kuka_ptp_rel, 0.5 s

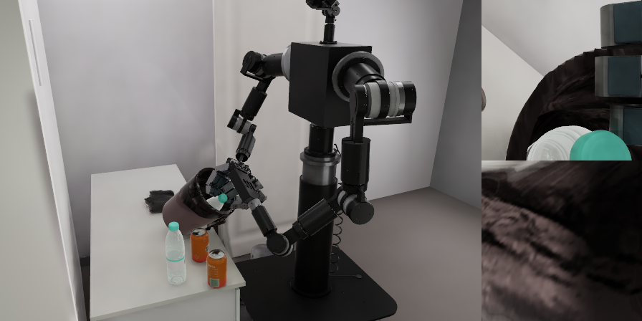R joints 108 -64 -144 -63 9 -48 -33, 368 -25 159, 78 -1 -63, -57 -42 -71, 13, tips -114 -68 128, -102 -103 126, -66 -105 120, -46 -126 113. L joints -84 -82 -97 56 -132 -94 -6, 423 59 216, 64 -36 -68, 59 -33 74, 27, tips -111 66 130, -105 109 130, -74 117 126, -52 136 119. Torso joints 70. Base. Camera 790 1320 842, -31 -89 -34, -94 33 0

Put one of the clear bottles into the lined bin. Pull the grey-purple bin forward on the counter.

R: GRIP(11.0)
L: PTP_REL {A1 -0.53, A2 -0.18, A3 0.12, A4 -0.83, A5 0.12, A6 -0.08, A7 0.39}
L: GRIP(48.2)
L: SET_thumb({thumb_x 0.5, thumb_y -3.0, thumb_z 2.2})
L: SET_index({index_x -7.3, index_y 9.7, index_z 5.8})
L: SET_middle({middle_x -14.5, middle_y 19.8, middle_z 7.5})
L: SET_ring({ring_x -13.5, ring_y 19.9, ring_z 7.5})
